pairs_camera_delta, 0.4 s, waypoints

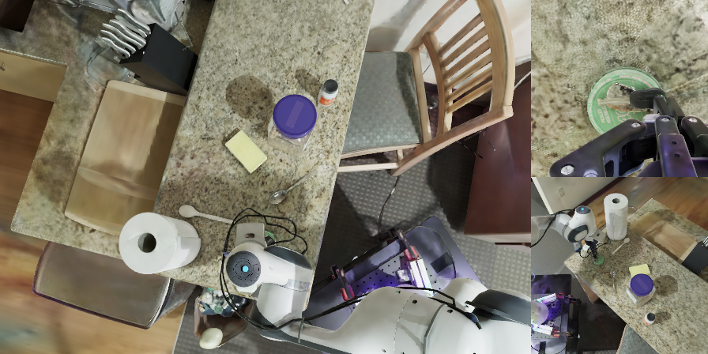R -21 214 1104, 7 11 99, -70 71 -3, 4. Camera 1166, 0 -17 -99

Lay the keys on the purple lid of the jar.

position x=+2 y=+3 z=-2 rotation rx=+0.1 ry=-0.2 rz=+0.0 grip=-4
